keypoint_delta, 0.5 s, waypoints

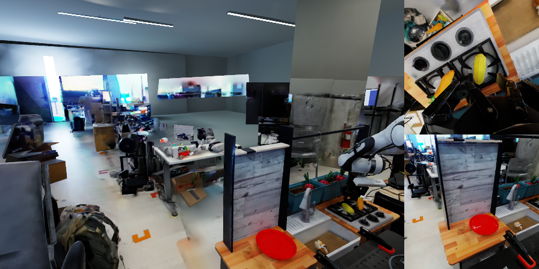R 854 620 1000, 1 99 10, -100 0 9, 53. Camera 841, 0 23 97, 100 0 0

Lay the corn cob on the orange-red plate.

R502563508497500501506501501
